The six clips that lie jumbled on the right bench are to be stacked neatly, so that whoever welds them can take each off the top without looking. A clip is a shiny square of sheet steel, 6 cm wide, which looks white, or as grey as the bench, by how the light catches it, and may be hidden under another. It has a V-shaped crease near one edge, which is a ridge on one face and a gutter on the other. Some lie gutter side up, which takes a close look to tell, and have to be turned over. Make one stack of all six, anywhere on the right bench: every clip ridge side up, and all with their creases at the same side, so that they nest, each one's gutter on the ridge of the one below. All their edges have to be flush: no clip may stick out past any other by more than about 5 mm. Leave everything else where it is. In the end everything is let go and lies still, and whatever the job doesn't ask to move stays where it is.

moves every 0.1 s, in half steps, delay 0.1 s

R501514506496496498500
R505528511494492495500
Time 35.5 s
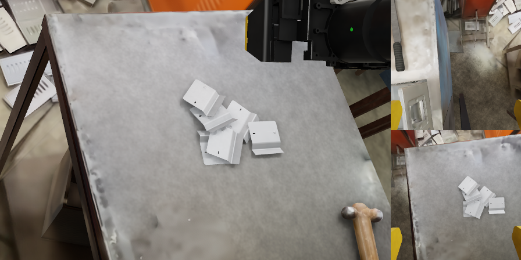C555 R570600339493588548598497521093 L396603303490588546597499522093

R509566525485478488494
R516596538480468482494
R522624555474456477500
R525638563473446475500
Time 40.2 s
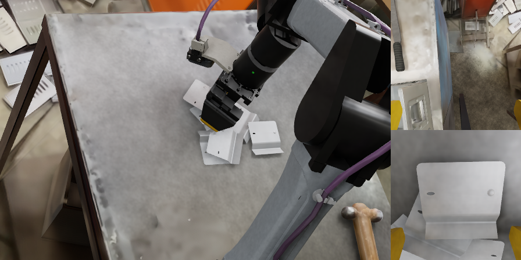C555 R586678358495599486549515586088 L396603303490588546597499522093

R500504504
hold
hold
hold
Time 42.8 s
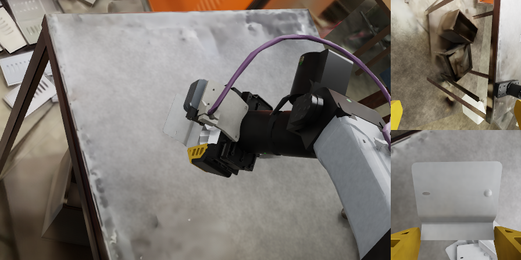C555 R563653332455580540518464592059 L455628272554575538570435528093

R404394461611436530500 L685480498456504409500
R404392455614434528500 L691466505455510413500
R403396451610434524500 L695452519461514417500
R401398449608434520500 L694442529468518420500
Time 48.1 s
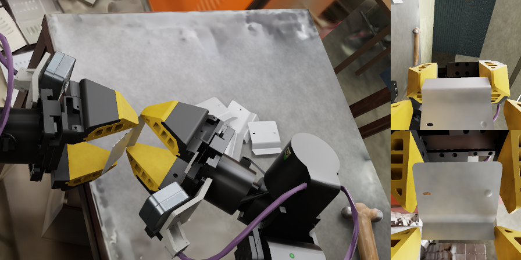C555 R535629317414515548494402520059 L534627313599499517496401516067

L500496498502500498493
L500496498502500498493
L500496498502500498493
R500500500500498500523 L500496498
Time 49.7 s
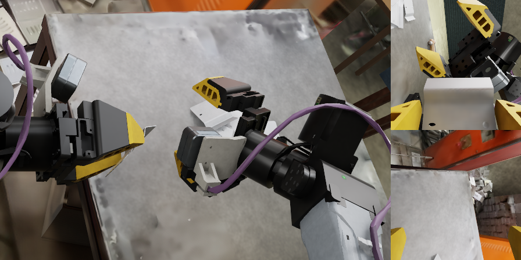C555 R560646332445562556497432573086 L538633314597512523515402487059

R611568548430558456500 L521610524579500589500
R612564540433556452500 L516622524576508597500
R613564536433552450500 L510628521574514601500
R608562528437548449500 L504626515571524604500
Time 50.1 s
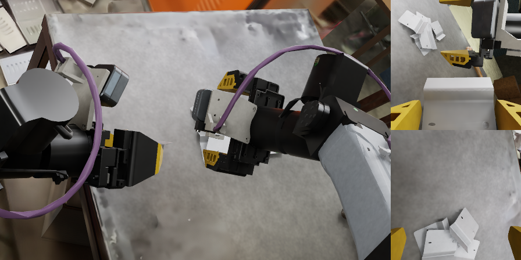C555 R577658340474588539507461592086 L545643317588535531547427450059

R604556521441544449500 L501622512567530604500
R583550513452534457500 L495616510561536601500
R568544507462528464500 L489610507554538596500
R542536501477518475500 L482604502539532583500
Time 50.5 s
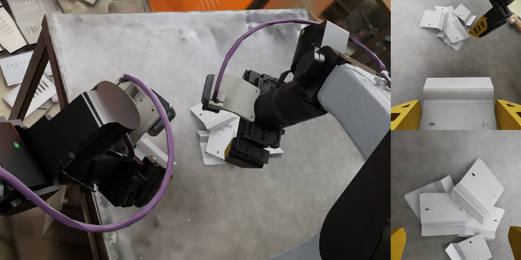C555 R589667344496598518516483597086 L550654319576556534558466426059

R524528501488512485500 L476596497529526568500
R514512503495508491500 L472584495515516548500
R507504507499506494500 L475572493506510533500
R505502509500504496500 L478548496502504520500
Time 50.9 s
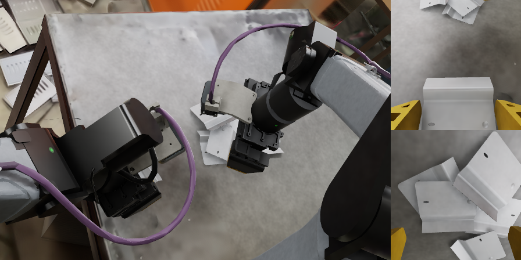C555 R592672343503599510519489598086 L550665319563569536554495416059

R503500508 L485532494498502514500
R503500508 L487524495497500512500
R503500508 L487524493495500510500
R503500508 L487524493495500510500
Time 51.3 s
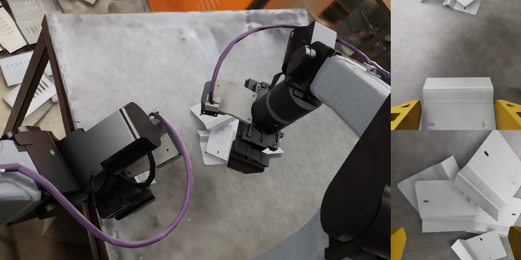C555 R592672343504599510520490597086 L549667320562570536552498415059

R501498508 L487524493495500510500
R501498508 L487522493495500510500
R501496508 L489520495495500508500
R501496506 L492514495497500506500
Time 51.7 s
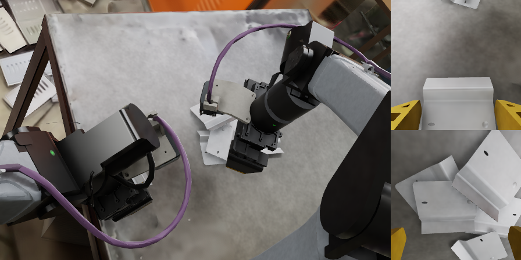C555 R592672343505599510521490597086 L548669319560572536552499415059

R502496504 L496506498
L500500500
hold
L502496500
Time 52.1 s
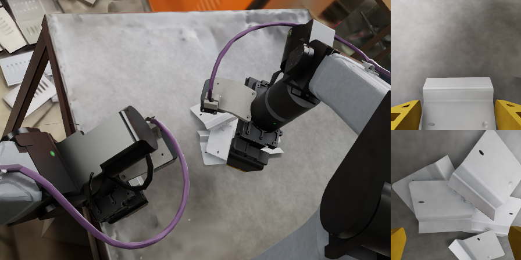C555 R592672344505599510521489597086 L548671319558573535552499415059

hold
hold
hold
L502496500
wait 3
R497494506498510500500
R495490510496518500500
R486486521490542497500
R478490518482562498500
R472498517476582495500
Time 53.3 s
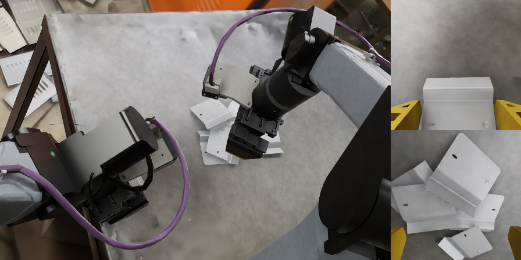C555 R591669351507599511533487593086 L548671319558573535552499415059

R472502513475596493500
R477512504475594491500
R482518496477586489500
R490522483479568490500
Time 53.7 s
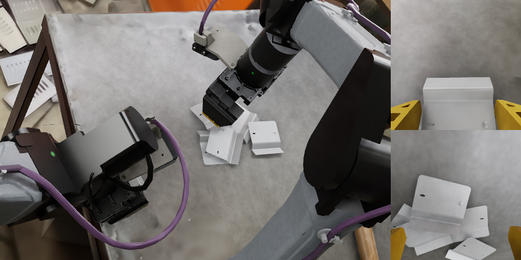C555 R586669358512599501567491573086 L548671319558573535552499415059

R496520479481552490500
R499512476485534492500
R500508478489520495500
R503504476489512495500
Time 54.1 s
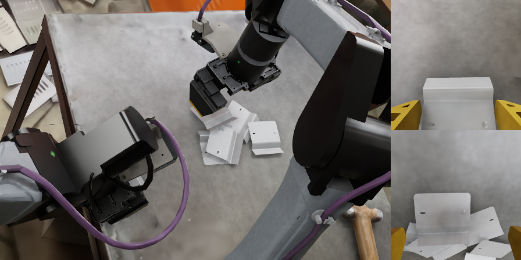C555 R585671359514599495580492559086 L548671319558573535552499415059

R500504478490506497500
R500504478490504497500
R500506480490502497500
R500506482490502497500
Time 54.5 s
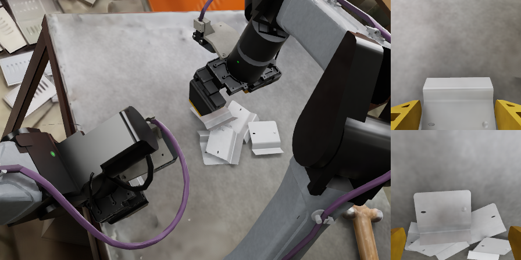C555 R586671358514599494582491557086 L548670319558573535552499415059

R500506486492502499500
R501504490
R501502494
hold
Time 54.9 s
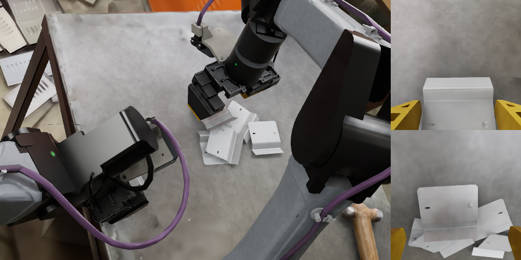C555 R585672356515598490582493557086 L548670319558573535552499415059

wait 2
R503508492494500501500 L516500504505500494500
R506516483490500503500 L529502507509500489500
R504526480486500502500 L535508510512500485500
R504530480485500504500 L537520514514500485500
R502528484488500503500 L525532513509498491500
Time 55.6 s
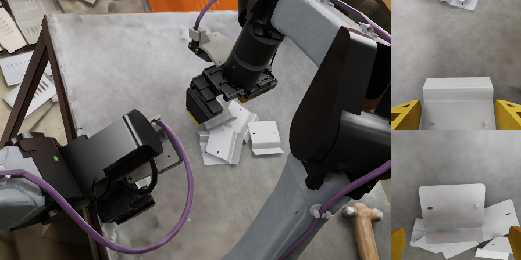C555 R585674354515598486582496557086 L551669319561570537552500414059

R501522488490500503500 L515536512507498495500
R501516494494498503500 L503536510502498498500
R498516498 L497534512500498500500
R498510500 L495530510
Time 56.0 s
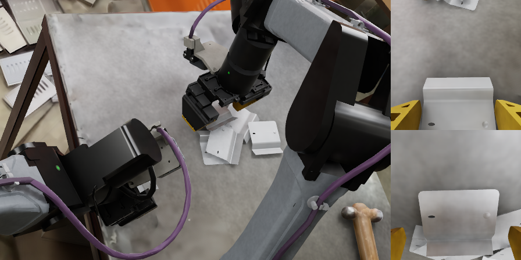C555 R585678353514597481582499557086 L553673320562568539552501415059

R500506502 L495526510
R502504502 L497520508
R502502502 L497518508
R500502504 L497516508
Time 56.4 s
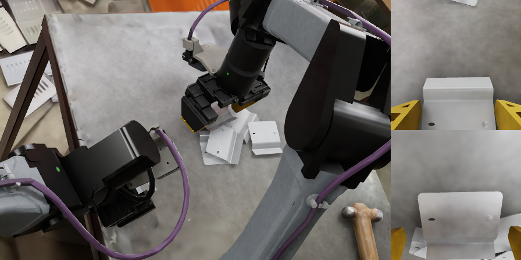C555 R585678352514597480582499557086 L553675320562568539552501415059

R500502504 L497518508
R500502504 L497516506500498500490
R500502504 L498512502500498502504
R500500504 L498506502
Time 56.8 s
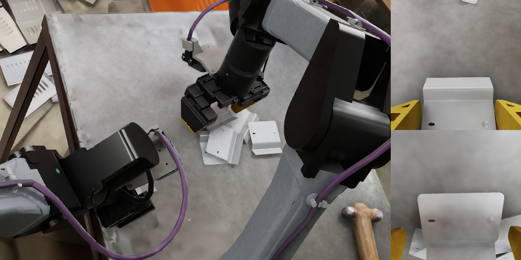C555 R585679352514597480582500557086 L553676320562568539552501415059

hold
hold
hold
hold
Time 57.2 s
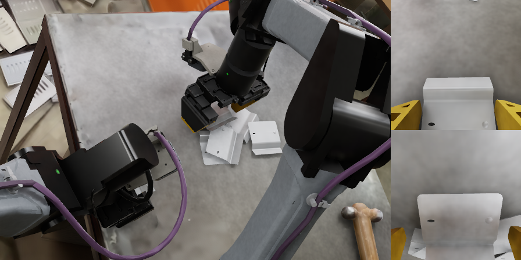C555 R585678353514597480582500558086 L553677320562568539552501415059

hold
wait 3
R498500502502500500466 L500500498500500500533
R498500502502500500466 L500500498500500500533
R498500502502500500481 L500500500500500500520
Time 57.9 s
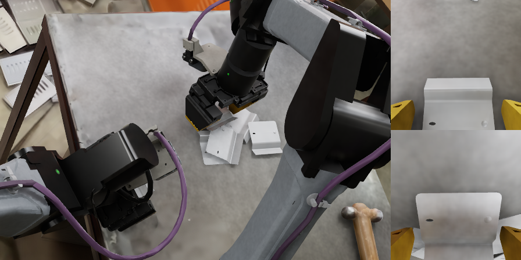C555 R585678353514597480582500558059 L553677320562568539553502415091

R498500502502500500494
R498500502502500500494
R498500502502500500494
R498486502502500500504 L500486498
R500470502 L500470500
R496438498504498502500 L496436498496498496500
R492406495508496505490 L492406497493496491500
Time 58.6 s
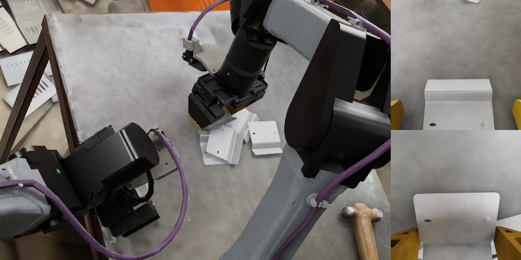C555 R585678353514597481582500558059 L553676321562568540553502415091

R473394475522484520490 L479388490474484465500
R456392457539472534504 L469366489459470437500
R440406439551458546500 L455362485441462415500
R432426442559450551500 L456372483430460402500
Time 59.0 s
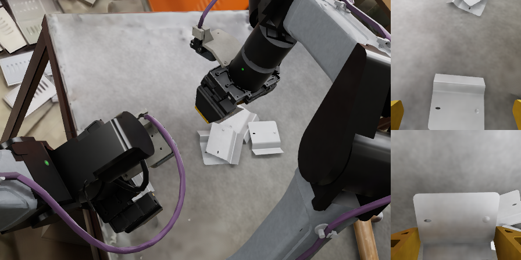C555 R582666349505600493577500563059 L549668320565565538561486422091

R426438460569442548500 L462378478423466395500
R423440469575438546500 L467374472419472391500
R422436473584434541500 L467362468415482390500
R422430477588432538500 L465348468414488388500
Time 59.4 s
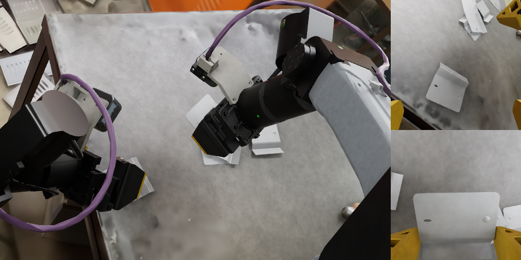C555 R571657336477595523557494582059 L538659319582546535557430458091

R420428475595430532500 L461342468415498392500
R418426473597428529500 L458342463416508398500
R419424469600428523500 L460356459427516414500
R419422467605426517500 L462366458438522427500
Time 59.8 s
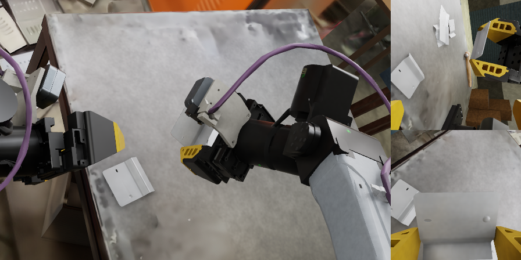C555 R561649329454574548533464587059 L531646319594519529521402499091

R417420465607426512500 L470386459454522443500
R416420461610426510500 L476404459469522456500
R414420460610430506500 L482424464483518470500
R414424460608432504500 L485440468492514479500
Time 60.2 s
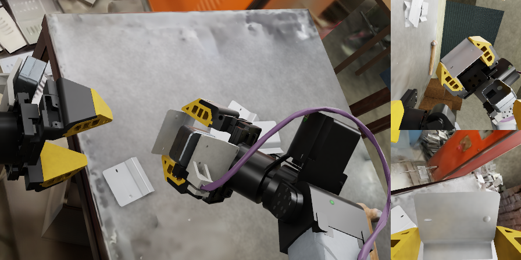C555 R550641323433546559510427568059 L528637317597504522500402520091

R420430463597440500500 L487452472500510486500
R429434468587448499500 L486458476501508490500
R450446478566462499500 L486464476503508492500
R464456484552474502500 L486466476505508494500
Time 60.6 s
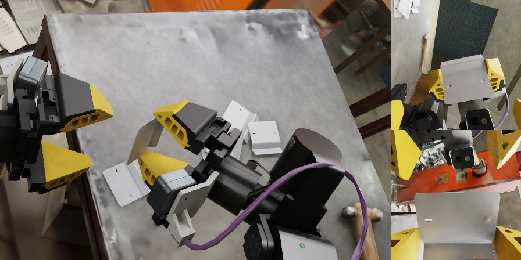C555 R540635319420525554496408538059 L528635316598501521497403523091

R479466490538484502490 L488466481505506494500
R485474490526488501490 L493474489505504494500
R491480493518492502504 L496488496
R493484493514494502500 L498504500
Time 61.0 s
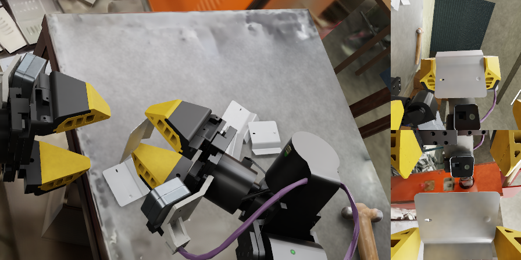C555 R537632318416518551494403524059 L527630314598498518494402520091

R493486493512494501490 L498510500
R493488493510494501490 L500508502
R495492493508496501504 L500506502
R496496496 L502504502
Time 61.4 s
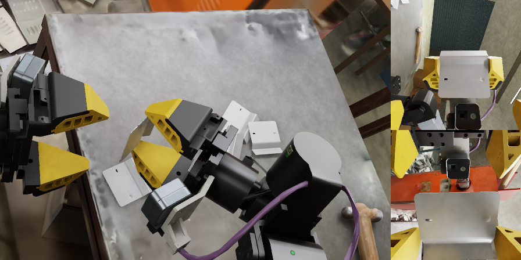C555 R537630318415515550494402519059 L527630313598497517494402521091

R498498496502498500490 L502504502
R498500500 L502506502
R500500500498500500504 L502504502
L502504502
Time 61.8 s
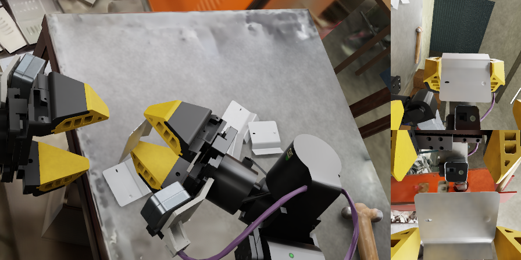C555 R536630317414514549494402518059 L527630313598497517494402521091

R502502502498502500490 L500504502
L502504502
R502502502498502500504 L513496505502498500500
L525490507504496498500
